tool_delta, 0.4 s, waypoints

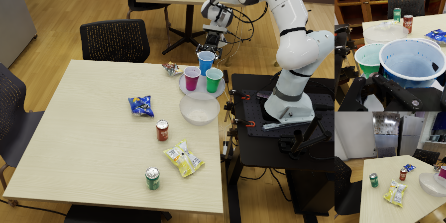R 215 943 1202, -30 28 -91, -95 2 32, 81. Camera 1077, 0 75 66, 100 0 0

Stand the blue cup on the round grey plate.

R483508496501497497501
